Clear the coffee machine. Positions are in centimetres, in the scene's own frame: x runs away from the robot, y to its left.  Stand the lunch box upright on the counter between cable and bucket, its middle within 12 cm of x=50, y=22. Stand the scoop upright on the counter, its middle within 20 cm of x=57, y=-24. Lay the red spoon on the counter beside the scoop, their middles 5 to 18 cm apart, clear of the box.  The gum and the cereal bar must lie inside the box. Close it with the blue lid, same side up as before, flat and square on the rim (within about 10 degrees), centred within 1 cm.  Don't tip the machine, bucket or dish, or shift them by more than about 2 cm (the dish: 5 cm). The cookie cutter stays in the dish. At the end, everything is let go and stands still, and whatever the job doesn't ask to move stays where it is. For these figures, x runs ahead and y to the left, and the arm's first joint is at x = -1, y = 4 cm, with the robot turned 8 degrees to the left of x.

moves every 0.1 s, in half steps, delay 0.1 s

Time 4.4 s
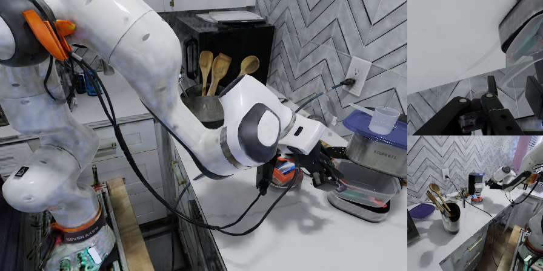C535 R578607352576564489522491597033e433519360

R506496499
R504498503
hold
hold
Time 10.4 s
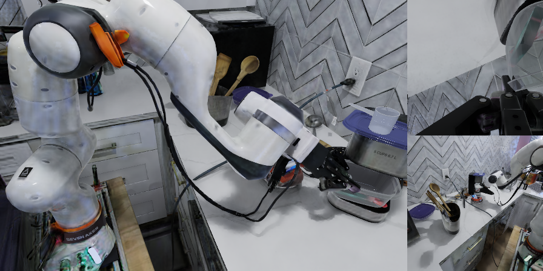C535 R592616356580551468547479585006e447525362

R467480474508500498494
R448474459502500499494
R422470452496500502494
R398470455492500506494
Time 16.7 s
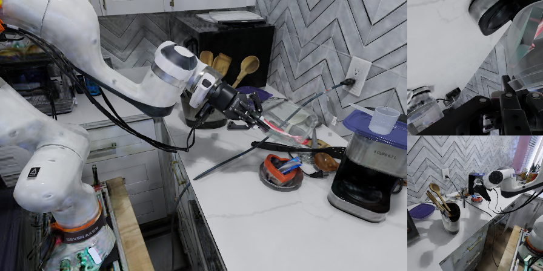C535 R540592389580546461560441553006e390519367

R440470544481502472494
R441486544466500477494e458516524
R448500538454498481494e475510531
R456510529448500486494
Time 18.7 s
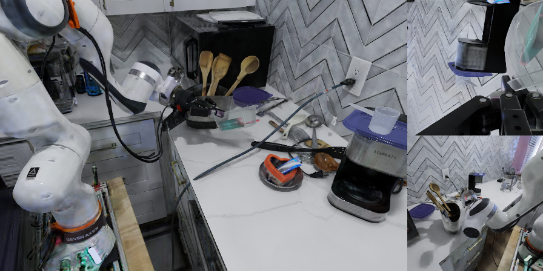C535 R513604428587513452546512588006e406518381

R476540528551502516494
R476536524552502514494
R475534522554502513494
R474534520554504513494
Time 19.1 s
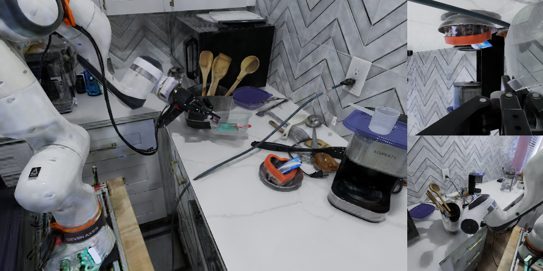C535 R510613434583535457547497588006e405518380

R476540510545504508494
R478540500534504505494
R481542494526502502494
R485532492518502500494
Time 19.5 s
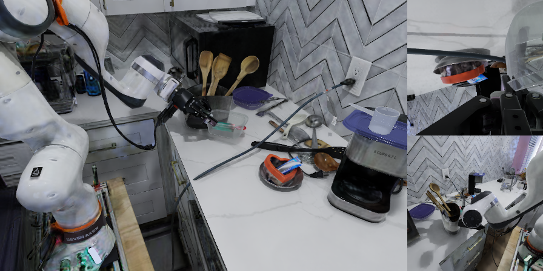C535 R508620438580550465548482586006e402518379

R486526491513502498494
R491522491507502496494
R494522492
R496522493
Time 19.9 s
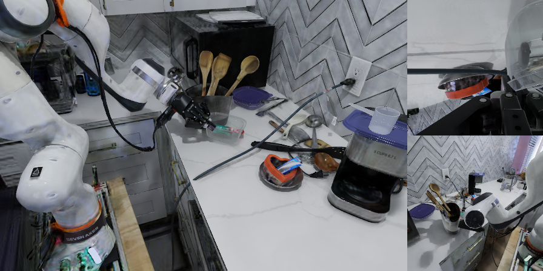C535 R507624438578553467550478584006e403518379

R497520495
R497518495500498496494
R496518493
R498516492497500495494
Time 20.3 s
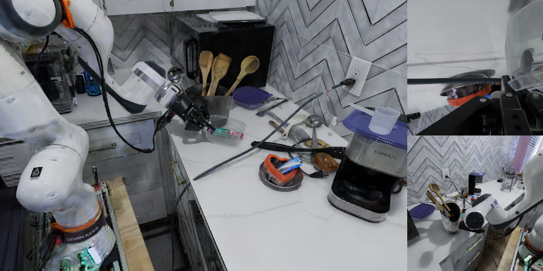C535 R507628438578554468550478584006e406518379

R498510492497500495494
R500506491497500495494
R500506491
R500506491
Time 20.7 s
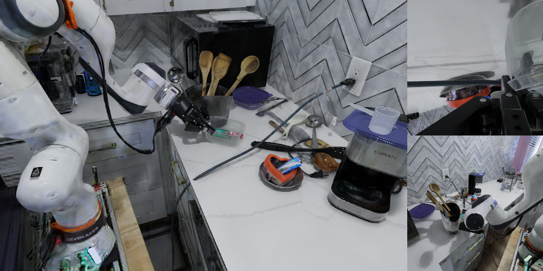C535 R507628438578553468549478584006e407518379

R500506491
R500506491
R497506490
R497504490
R498504492
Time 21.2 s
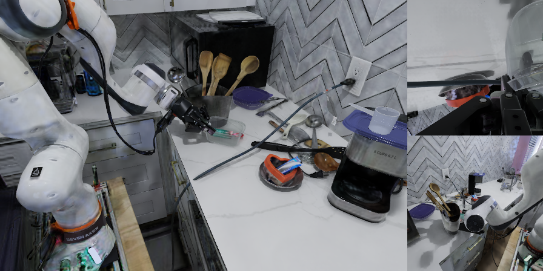C535 R507628438579552468549478584006e407518379

R498502492
R497502495
R497502495
R498502496
R498502496500500500524
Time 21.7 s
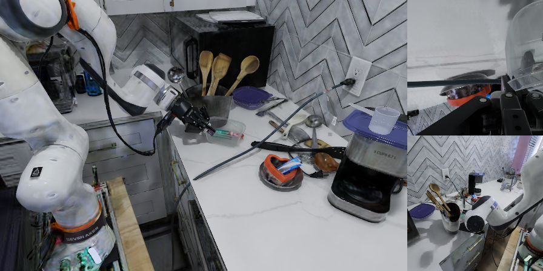C535 R507628437579552468549478584006e407518379

R498502496500500500524
R498502496500500500524
R497502499500500500520
R501494506502500499510
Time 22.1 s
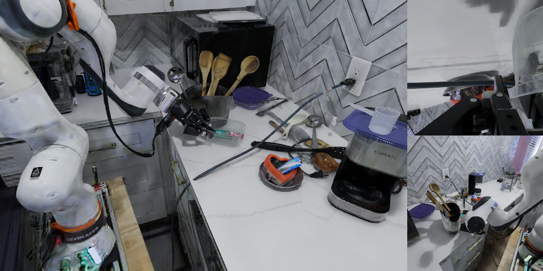C535 R506630436579552467549479584023e407518379

R504490512
R504490512
R504490512
R503490510
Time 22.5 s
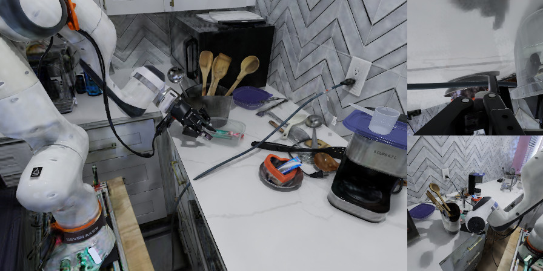C535 R506630436579552467550478584029e408518379

R501494506
R500496504
hold
hold
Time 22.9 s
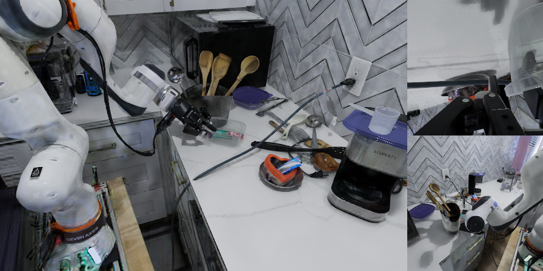C535 R507629437579552467549477584029e407518379

R492480497
R487460497498500501500
R490450498501502511500
R496446500506502520500
R508454503513504529500
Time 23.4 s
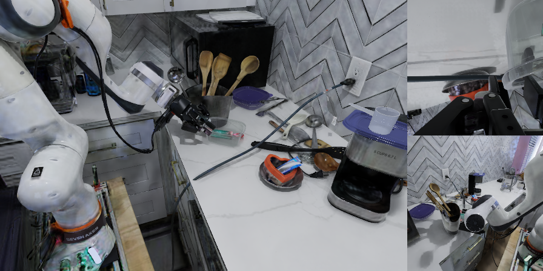C535 R505625438578553467551478583029e404518378

R519464506518504536500
R524474508521506541500
R526482511523506544500
R527484513526506545500
